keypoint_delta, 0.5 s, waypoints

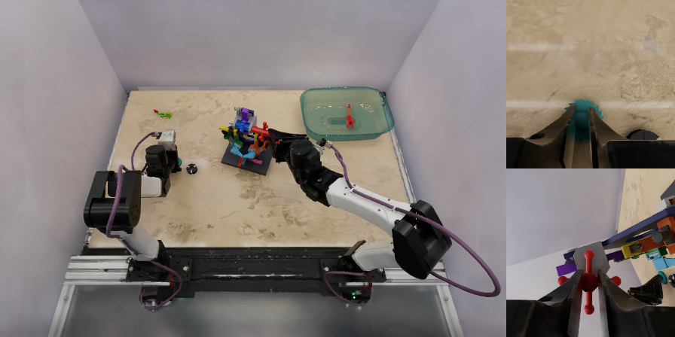R 62 713 517, -23 27 94, -9 95 -29, 18. L -296 924 557, -1 50 87, 100 0 1, 14. Camera 954, 0 87 48, 100 0 0

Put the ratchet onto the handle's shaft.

R500500500498517495502483505 L499479498488501499515501500
